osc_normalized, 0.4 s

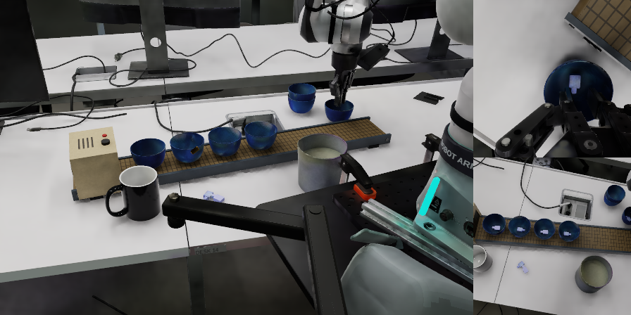R 673 -219 65, 2 -3 -100, -52 85 -4, 25. Camera -384 528 667, 79 -30 -54, -36 -93 0

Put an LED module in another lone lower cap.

[-0.052, 0.125, 0.001, -0.071, -0.045, -0.003, 0.41]
